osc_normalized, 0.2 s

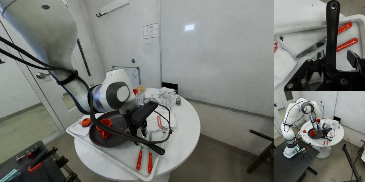R 465 -238 93, -3 -25 -97, -100 9 1, 55. Camera 208 -462 517, 70 56 -44, 56 -81 -14

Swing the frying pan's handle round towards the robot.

[-0.001, -0.006, -0.015, 0.000, 0.000, 0.000, -0.23]
